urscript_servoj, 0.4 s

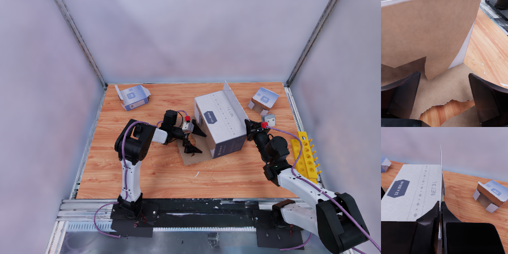R joints 22 65 23 47 2 0, 355 -168 220, 93 35 8, 35 -94 0, 2. L joints -19 120 56 28 80 35, 326 23 56, -18 -98 -9, -98 18 1, 87. Camera -146 34 953, 53 5 -85, 6 -100 -2
servoj([0.3920, 1.1419, 0.4076, 0.8269, 0.0313, -0.0024]) # right
rq_move(248) # right
servoj([-0.3234, 2.0915, 0.9798, 0.4935, 1.3940, 0.6060]) # left
rq_move(2) # left

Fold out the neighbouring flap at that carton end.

rq_move(255) # right
servoj([-0.3934, 2.1058, 0.8992, 0.7769, 1.2802, 0.4018]) # left
rq_move(1) # left
